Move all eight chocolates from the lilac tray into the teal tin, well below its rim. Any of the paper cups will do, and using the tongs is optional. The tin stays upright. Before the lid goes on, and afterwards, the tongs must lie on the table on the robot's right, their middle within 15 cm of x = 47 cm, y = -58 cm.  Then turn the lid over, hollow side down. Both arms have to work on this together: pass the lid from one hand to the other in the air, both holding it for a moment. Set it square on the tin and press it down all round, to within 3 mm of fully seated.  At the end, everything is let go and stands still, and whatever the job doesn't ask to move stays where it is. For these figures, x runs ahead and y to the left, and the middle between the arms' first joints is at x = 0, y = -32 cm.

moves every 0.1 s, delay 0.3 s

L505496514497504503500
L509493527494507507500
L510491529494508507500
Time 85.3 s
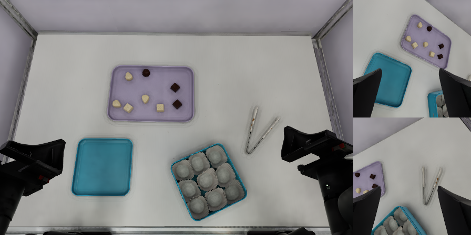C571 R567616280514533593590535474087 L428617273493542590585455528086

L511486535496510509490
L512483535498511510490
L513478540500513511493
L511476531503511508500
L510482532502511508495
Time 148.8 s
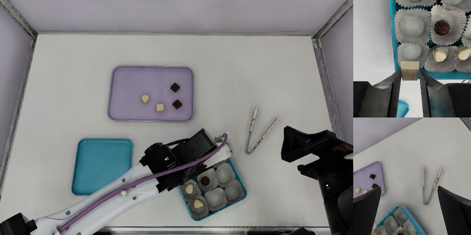C571 R567617280514533593590535474087 L505668269532593516541502409025

L499506496
L499506496
L499505496
L501502498
L501499499
L501498500
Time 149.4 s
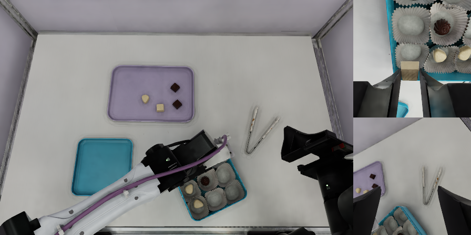C571 R567617280514533593590535474087 L504670268531594516541501409025

L500498500
L500498500
hold
hold
hold
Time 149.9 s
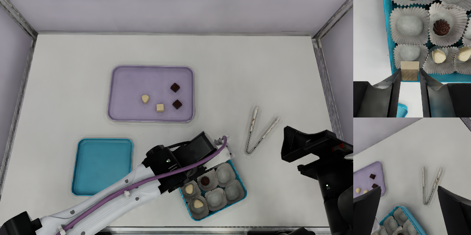C571 R567617280514533593590535474087 L505671268532594516541501409025

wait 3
L500504499499500502490
L500510499498500503490
L500516499497500505490
L499523500496500506490
L499527500495500507490
L500525500496500507490
L501519501497500505490
L502514502498500504490
L503509503
L504505503
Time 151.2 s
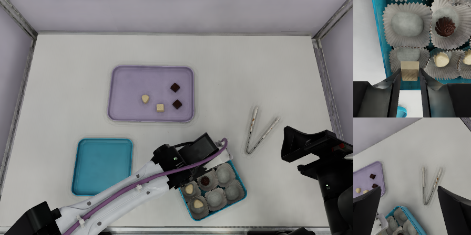C571 R567617280514533593590535474087 L504678267526596512541500409025

L504503503500500501514
L504502503500500500508
L504502503500500501507
L504502504
L504502504
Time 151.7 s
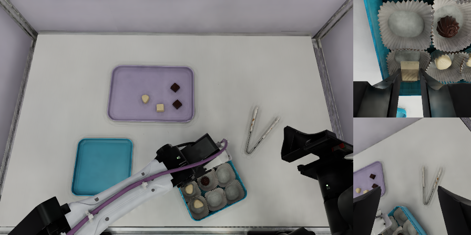C571 R567617280514533593590535474087 L503680266524597510541500409030

L502501502
hold
L499495500500500499500
L499490499501500498500
L499481499502500496500
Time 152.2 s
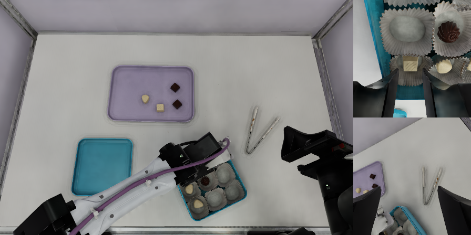C571 R567617280514533593590535474087 L505681267523597510541500409033

L499473499504500494500
L498458500506500490500
L498446500508500487500
L496450499507500488500
L485459505505497490500
L475469511503494493500
L467473518502492494500
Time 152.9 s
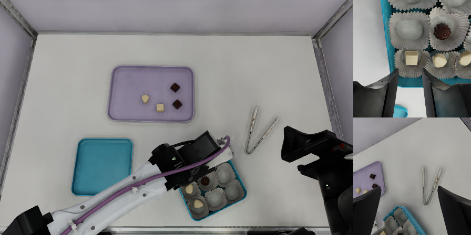C571 R567617280514533593590535474087 L506670269532593516541502409033

L459476522501490495500
L458478521500490495500
L457481518499490496500
L468489509499494497500
L467490507499495497500
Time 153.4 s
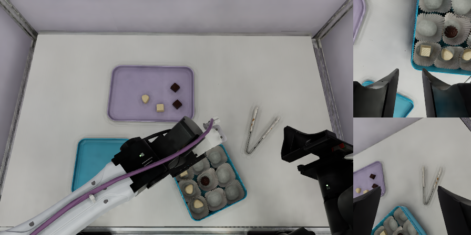C571 R567617280514533593590535474087 L499657276539588527551504414033

L466489507499495497500
L459486511500493496500
L466488508500495497500
R494499506498497498500 L466487505501495496505
R487499512495494496500 L465488502500495496505
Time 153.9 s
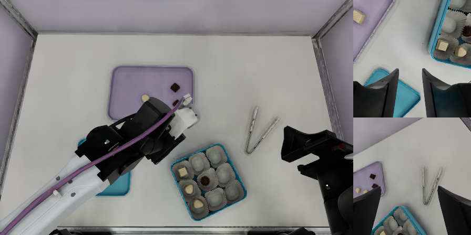C571 R567617280514533593590535474087 L487651284539586533562502422033

R481498518493491494500 L458487504501493496500
R483497515494491494500 L465490502501494497500
R479498516494489493492 L466490499501495497500
R477498516494488493492 L466491497501495496500
R472497521492486492494 L458489499501493496500
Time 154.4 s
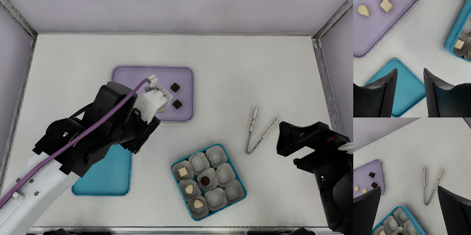C571 R564617284513536592592531475087 L473645290537584540573501431038

R478495516494488494500 L465492498501494497500
R476503516493487493495 L468490495502495497500
R475506515492486492495 L468491493502495496500
R471502518492485492500 L459489493502492496500
R476498515495488494500 L466492493502494497500
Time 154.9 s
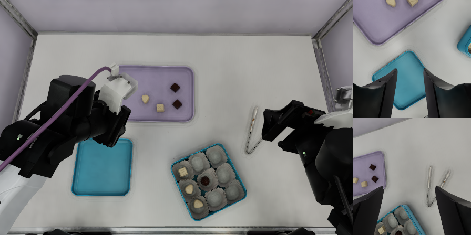C571 R556617292505544590596522484078 L460639293535581548581500441038

R475504515494487494495 L469491490502494497506
R474508515493486493495 L470493488502495497506
R469507520492484493500 L461491487503492496505
R474506516494487494500 L468493488503494497500
R474511514493486494495 L471493485503494497500
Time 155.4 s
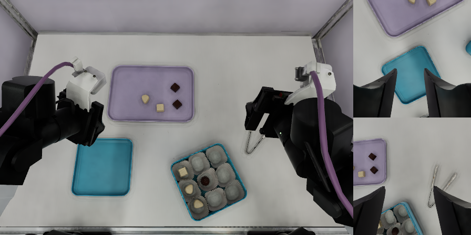C571 R547621299498552585599513495072 L447634293531578555588499452041

R473512513493486494495 L472494483503494497500
R468511519493484494500 L464494481503491497500
R473510515494487495500 L472496483503493498500
R473516513493486494495 L476495481504494499500
R472517512493485494495 L477496479504494498500
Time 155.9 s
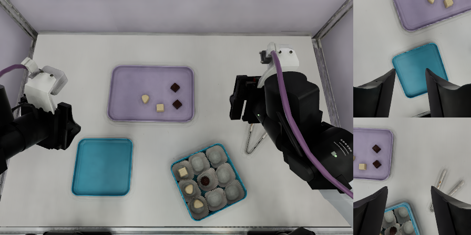C571 R538625307490560580599506508066 L432628290524574563594499466044

R467518517493483494500 L470495476504491498500
R473515512495486495500 L476497480503493499500
R473520510494486495495 L484499481503496499506
R473521509494485495495 L489501482502497499506
R467521514494484496500 L484501481503495499500
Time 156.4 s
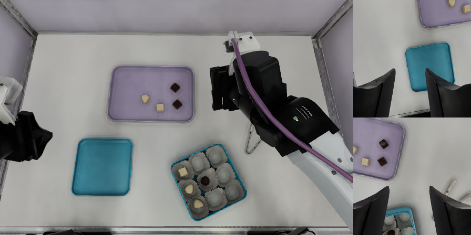C571 R527632315483567572597500523061 L418623284513569571599499483044

R472520511494486496500 L488501484503496499500
R473525508493486496495 L496503489
R473526506493485496495 L502506495
R469527508494484497500 L504509498499504499500
R474523506494486497500 L503509498499503499500
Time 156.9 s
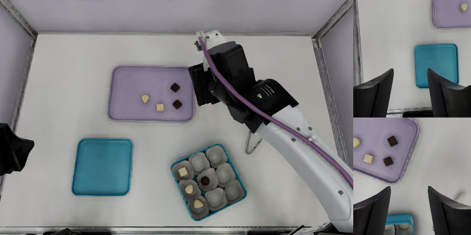C571 R518642321477574564593497537056 L411620278504565576600500494049

R474527503494486497500 L503509498499503499500
R474528503494486497500 L503509498499503499500
R471530505494485497500 L502507499
R475526503494487498500 L501502499
R478531500493487497493
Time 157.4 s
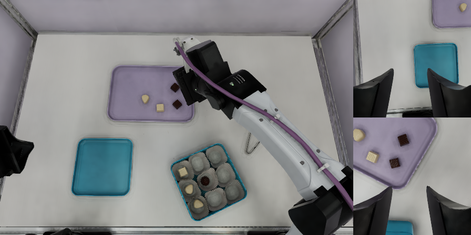C571 R509653325473579555587496550052 L412621277505566575600500493049

R482530497493488498493 L501498500
R483527498494489498495 L500498501
R484525498494490498500
R487522497495492498500
R490518495495494499500
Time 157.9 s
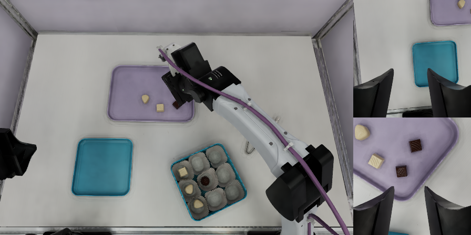C571 R501665327470584546580496560046 L412622276507566575600499491049

R494514494496495499500
R495511495496496500500
R495510496496496500500
R494511496496496500500
R495511496496497499500
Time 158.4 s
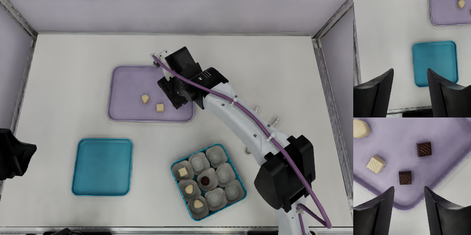C571 R499673327469586540576497564045 L412622276507566575600499491049

R496511495496497499500
R496508495497497499500
R496505495497497500500
R496502495498497500500
R496501495498497500500
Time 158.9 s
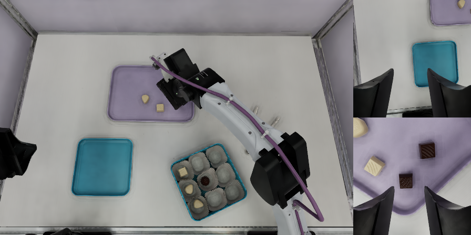C571 R498677328470587538576498565045 L412622277507566575600499491049

R496501495498497500500
R496501495498497500500
R496501496498498500500
R498501496
R499501498
hold
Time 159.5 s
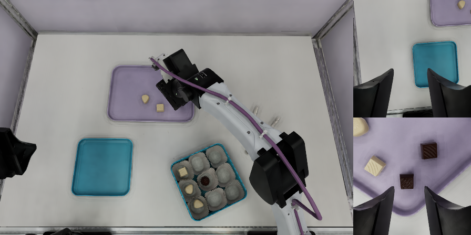C571 R498678327470588537575498566045 L412622277507566575600499491049

hold
hold
hold
R501507501499500500500
R500514501498500499500
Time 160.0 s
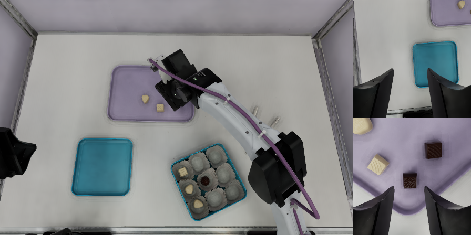C571 R497678326469588535574499567045 L412622277507566575600499491049

R500520501
R501522501497500498500
R501517501
R500512502
R500505503
R499501503
R499500504
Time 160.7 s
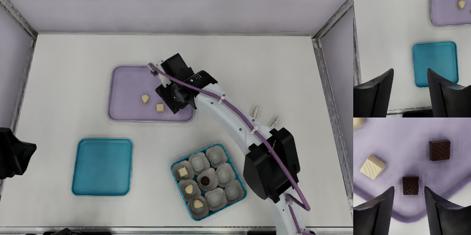C571 R497685325472591531574500568045 L412622277507566575600499491049

R499500504
R499500504
R499500504
R499500503501500501464
R500501502500500501464
R500501501500500500474
R500501500500500500485
R500501500500500500485
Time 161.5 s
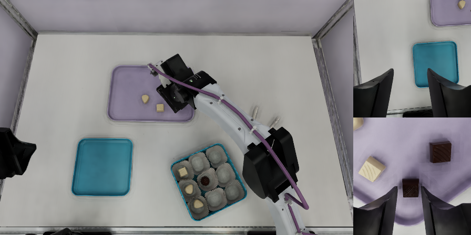C571 R497686326471590531574500568030 L412622277507566575600499491049

R501501500500500500485
R500482501503500502490
R499463501506500504490
R499440496509501506490
R500418491512501508490
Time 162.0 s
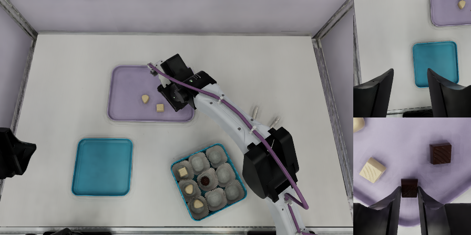C571 R497686326471590532573500568025 L412622277507566575600499491049

R500421493512501508490
R499420480511503509490
R499431463507505507490
R502452449502506505490
R502458448501507505490
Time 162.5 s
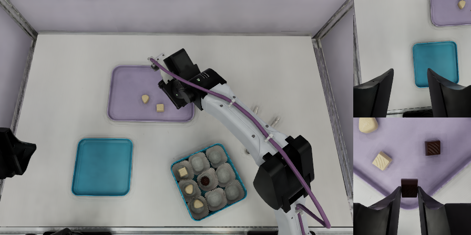C571 R497671325466586538573499568025 L412622277507566575600499491049

R506463451501508505490
R508471468501508504490
R510474469501509504490
R511477466501509504490
R514480456500509503490
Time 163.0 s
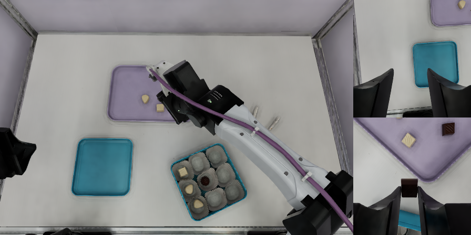C571 R497657308462584540574502567025 L412622277507566575600499491049

R510478465502507503490
R511476467503508505490
R515481466502509504490
R521488459501510504490
R516487467502508504490
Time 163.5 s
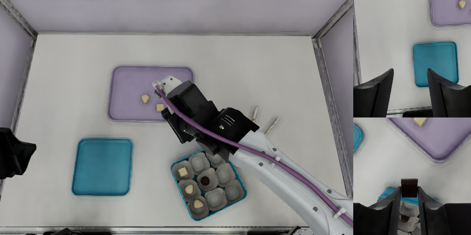C571 R499653294461583540577505563025 L412622277507566575600499491049

R516488468502508504490
R518490469502509505490
R522496462501510504490
R518496469501509504490
R518495472502509505490
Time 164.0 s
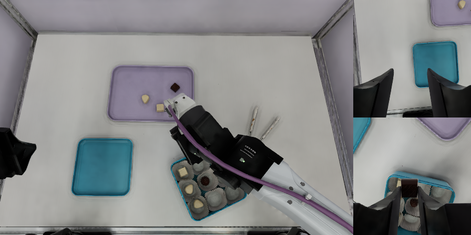C571 R504650280461582541580508559025 L412622277507566575600499491049

R521500472501509505490
R526508466500510504490
R521504473501508504490
R520505475502509504490
R522510476501510504490
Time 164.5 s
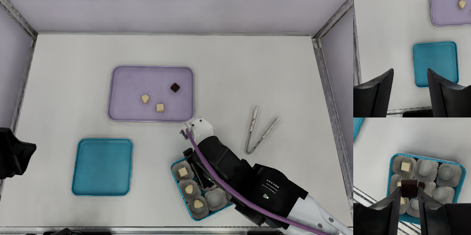C571 R511652267460582542583512555025 L412622277507566575600499491049

R527518471500510504490
R522512478501509504490
R519513484501509503490
R515515489500509501490
R516522488499508499490
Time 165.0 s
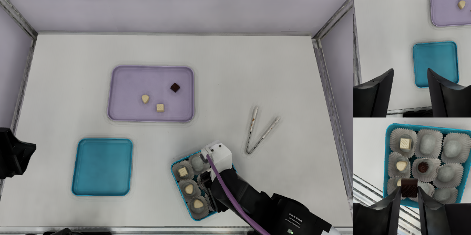C571 R519657254459581542584516551025 L412622277507566575600499491049

R515520490499508499490
R512514493500507500490
R509511498500506499490
R506510501500506497490
R504511503500505496490
